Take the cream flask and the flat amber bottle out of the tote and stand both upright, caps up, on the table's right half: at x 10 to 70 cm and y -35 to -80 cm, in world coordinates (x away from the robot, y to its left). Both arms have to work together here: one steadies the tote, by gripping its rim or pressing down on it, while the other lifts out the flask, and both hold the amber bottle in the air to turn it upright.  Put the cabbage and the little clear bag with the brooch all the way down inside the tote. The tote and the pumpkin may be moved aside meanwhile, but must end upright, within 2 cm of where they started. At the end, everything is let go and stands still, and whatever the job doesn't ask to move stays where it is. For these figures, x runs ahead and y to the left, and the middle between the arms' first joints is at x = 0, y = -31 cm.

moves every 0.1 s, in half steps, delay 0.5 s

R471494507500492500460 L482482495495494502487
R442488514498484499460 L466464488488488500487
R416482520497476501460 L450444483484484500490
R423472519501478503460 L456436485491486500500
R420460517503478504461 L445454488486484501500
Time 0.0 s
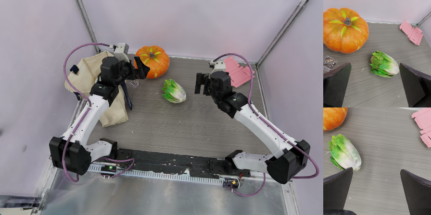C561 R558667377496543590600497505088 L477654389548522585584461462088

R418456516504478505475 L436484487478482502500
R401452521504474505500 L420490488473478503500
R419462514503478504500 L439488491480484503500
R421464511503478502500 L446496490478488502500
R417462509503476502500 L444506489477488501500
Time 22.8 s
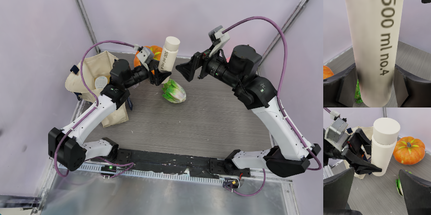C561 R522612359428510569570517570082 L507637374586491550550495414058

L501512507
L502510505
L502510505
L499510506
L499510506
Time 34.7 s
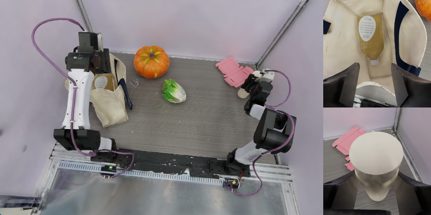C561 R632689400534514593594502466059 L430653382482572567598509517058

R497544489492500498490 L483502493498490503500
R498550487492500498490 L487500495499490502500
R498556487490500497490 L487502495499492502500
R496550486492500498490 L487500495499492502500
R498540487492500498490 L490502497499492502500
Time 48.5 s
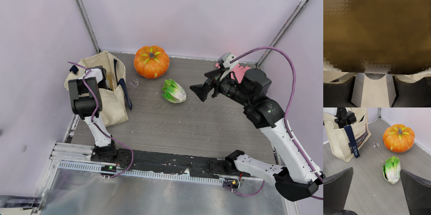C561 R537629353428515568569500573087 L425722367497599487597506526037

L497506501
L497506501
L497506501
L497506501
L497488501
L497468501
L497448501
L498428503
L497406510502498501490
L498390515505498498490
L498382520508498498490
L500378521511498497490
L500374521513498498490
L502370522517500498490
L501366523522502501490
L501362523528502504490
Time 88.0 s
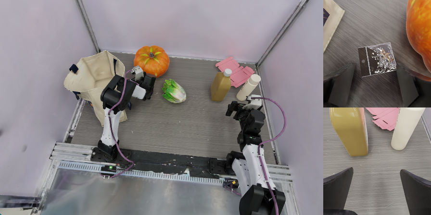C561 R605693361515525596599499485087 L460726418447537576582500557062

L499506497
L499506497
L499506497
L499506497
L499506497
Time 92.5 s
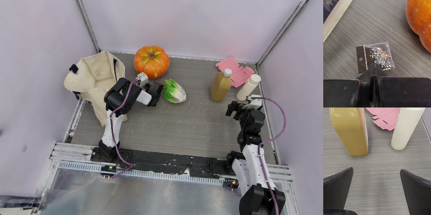C561 R605693361515525596599499485087 L467726408442531575579498561000

L518522464486510497500
L515502474486510497500
L514484476486510497500
L514466478486510497500
L516448484490510494500
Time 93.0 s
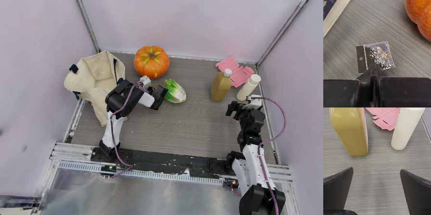C561 R605693361515525596599499485087 L471726402442531576579498561000

L521444507484506484540
L527438529480500475540
L527440547479492463540
L514450549477484460540
L499470527481486469540
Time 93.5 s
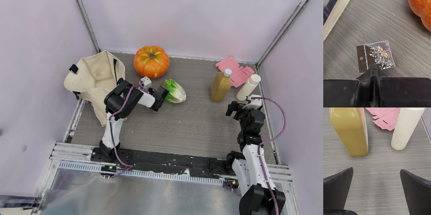C561 R605693361515525596599499485087 L471726399443535574580504560000

L493488512477486471533
L495498504478486474510
L499492511482486474500
L497482517490484474500
L495478513493484476500
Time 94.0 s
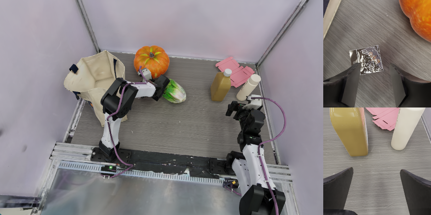C561 R605693361515525596599499485087 L473720404447553566579504561065

L496476511492484477500
L498476512494484478500
L501476514499488481500
L506476515503492486500
L510474515509496489500
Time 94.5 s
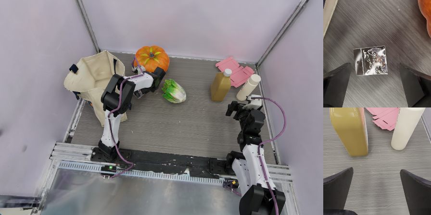C561 R605693361515525596599499485087 L470722403448569550574507567086

L513472521512498491500
L515470527514498492500
L515468527516498493500
L513470526516498493500
L508476518512500495500
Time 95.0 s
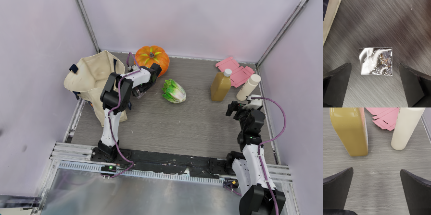C561 R605693361515525596599499485087 L468723402449577539569509572086

L505482512509500496500
L505482512508500498500
L503482511508500498500
L502482508506500497500
L502484505
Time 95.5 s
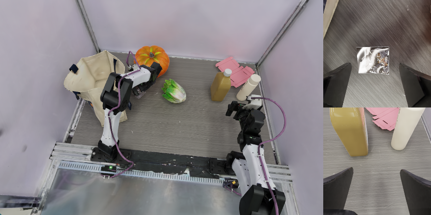C561 R605693361515525596599499485087 L469722403451577540569506572086

L500490504
hold
L498506499
L497508498
L497508496
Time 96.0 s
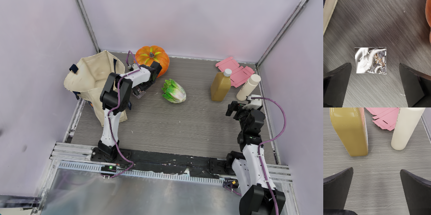C561 R605693361515525596599499485087 L469720404452577542569503573086

L497508496
L497506496
L497506496
L497508496
L497506498
L497506496
L497506496
L499506497
L499506497
L495512493498500503500
L491518491
L487526486497500505500
L485530482496500507500
L484528484498500508500
L482524488501498507500
L486524492501498507500
L489522496502498505500
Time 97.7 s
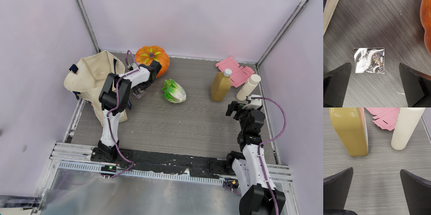C561 R605693361515525596599499485087 L469719404452576543569502573086

L491522500503500506500
L489528499502500505500
L490532497501500507500
L492532498
L492526498
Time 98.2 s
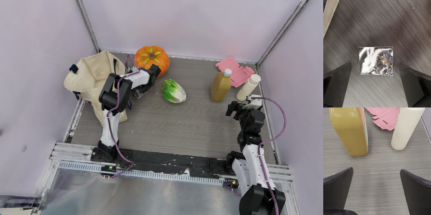C561 R605693361515525596599499485087 L467724402451577541569505573086

L491528495
L491528495
L491526495
L490524492497500505500
L490524490496500507500
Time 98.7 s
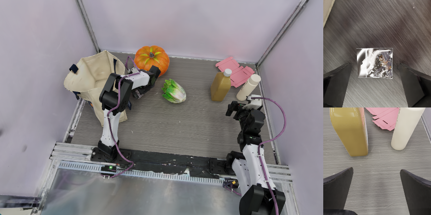C561 R605693361515525596599499485087 L467726402451576543568503573086

L491524488494500506500
L491524488494500506500
L489524487494500506500
L489524487494500506500
L490524485493500505500
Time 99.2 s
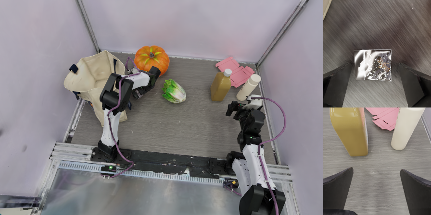C561 R605693361515525596599499485087 L468727403451575544568502573086

L491522483491500504500
L492522482489500503500
L493522480489500503500
L493522480492502502500
L493522480493502501500
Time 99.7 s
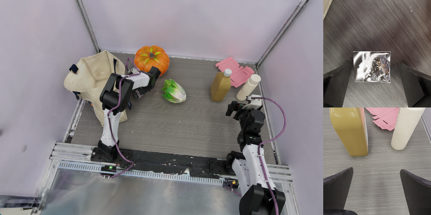C561 R605693361515525596599499485087 L467727404450574546568500573086

L493522480493502501500
L494522478492500498500
L497522477490500497500
L498524478489500496500
L498524478489500496500
L498522478489500496500
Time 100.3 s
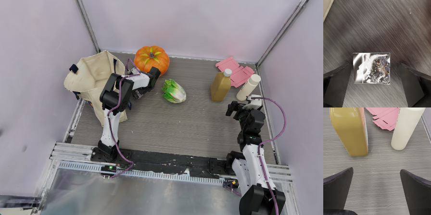C561 R605693361515525596599499485087 L467727404450573547568500573086

L498522478489500496500
L498522478489500496500
L498522478489500496500
L498520478488500498500
L498520478488500498460
L500520479488500498460
L500520479489500496460
L500518479489500496460
L500518479489500496460
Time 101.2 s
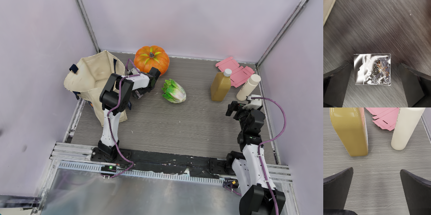C561 R605693361515525596599499485087 L466727404449572548568500573086

L500520479489500496460
L500518479489500496490
L499518481488500498490
L499518481488500498490
L499518481488500498490
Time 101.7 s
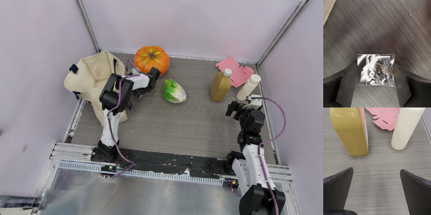C561 R605693361515525596599499485087 L466727404449572548568500573064

L500518479489500496490
L500518479489500496490
L500518479489500496490
L499518481488500498490
L501502482488500498490
L501484482488500498490
L503466483488500498490
L505446487489500496490
L519420486494506499490
L534396492502510501490
L555358496514516503490
L552364506521514500490
L560336504527518501490
L547320501530518503490
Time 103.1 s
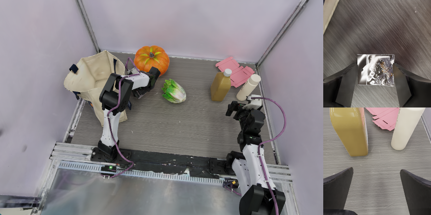C561 R605693361515525596599499485087 L466727402449574543568505573064

L531344506528514504490
L531328501529516505490
L516318495529516505490
L510342499525512505490
L508324493528514504490
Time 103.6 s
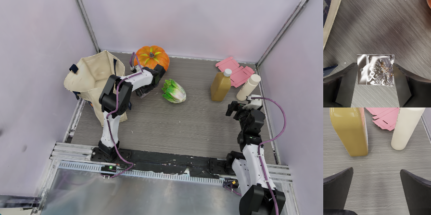C561 R605693361515525596599499485087 L472716398451575545573508568064

L502358497523510504490
L495342493525510505490
L489322487526512503490
L489340491524510502490
L475322488525508500490
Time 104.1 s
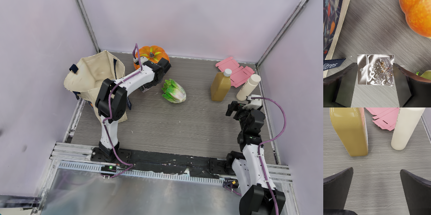C561 R605693361515525596599499485087 L477697396454570554579505561064

L461320480522508501490
L464352482520506502490
L435354477518502501490
L405358473513500501490
L415378480513498501490
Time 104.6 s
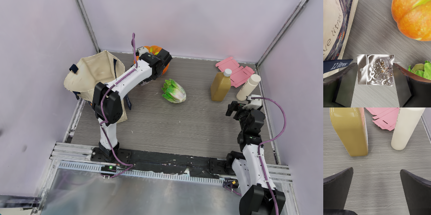C561 R605693361515525596599499485087 L477680396456567560582504557064

L415390480512496495490
L421414474507498495490
L416426474504498493490
L434430479508498493490
L430432477508498493490
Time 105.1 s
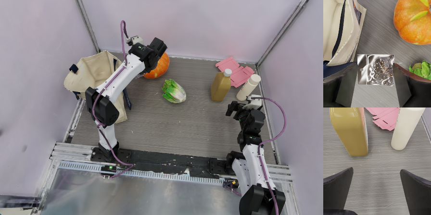C561 R605693361515525596599499485087 L469663394455565562583504555064

L432436478507498492490
L419442478505496491490
L431444480507496492490
L434444479508496493490
L436448478507498492490
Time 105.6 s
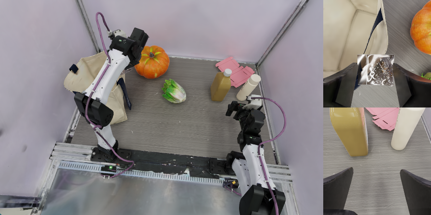C561 R605693361515525596599499485087 L453657393451567556579507560064

L428450478507496492490
L436448480508496493490
L449448481511498497490
L465448485511502497490
L468448487514502496490
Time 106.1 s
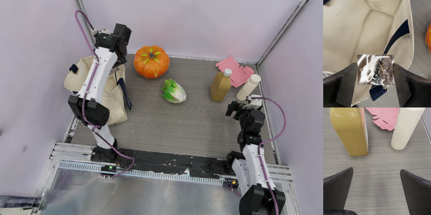C561 R605693361515525596599499485087 L439657391449572548576511564064

L467448486515500497490
L470446488515500497490
L480446491516502500490
L483446493516502500490
L485446494518500501490
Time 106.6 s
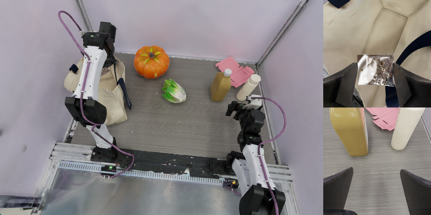C561 R605693361515525596599499485087 L427659389449576539572514568064

L485446494518500501490
L484448496518500501490
L489448496518502501490
L494446499518502501490
L500446500521502500490
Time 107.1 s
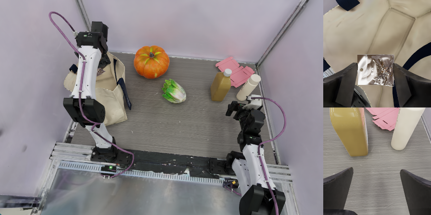C561 R605693361515525596599499485087 L421659387449578536571515569064

L502446501521502500490
L502448501520502502490
L502448501520502502490
L501452498518502501490
L500462496513502501490
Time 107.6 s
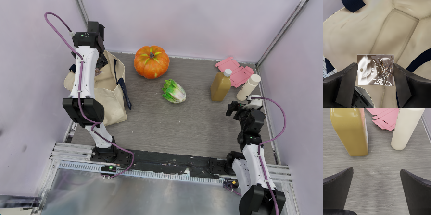C561 R605693361515525596599499485087 L419659387449579534570515570064

L500476496509502500490
L502490501
L501504503
L501508507
L501508507
